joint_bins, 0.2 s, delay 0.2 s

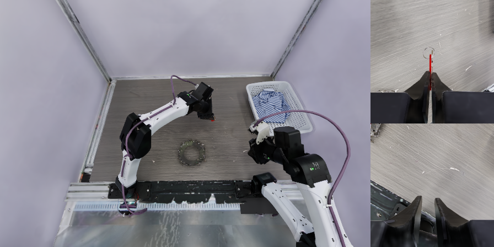R joints 13 32 53 -71 -12 -14, 125 -248 193, 57 34 -75, 53 -85 1, 19. L joints -46 120 104 -37 6 -44, 336 -105 129, 33 -50 -80, -16 -86 48, 3. Camera -112 15 856, 49 2 -87, 0 -100 -3

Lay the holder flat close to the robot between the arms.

129 127 127 128 128 130 56 124 138 129 137 126 126 0
